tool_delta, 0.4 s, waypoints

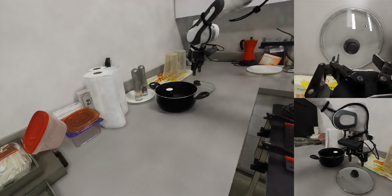R 310 330 970, -1 100 2, -63 1 -78, 83. Camera 437, -5 44 90, 99 12 0

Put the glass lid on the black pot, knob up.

R502498518500502500499
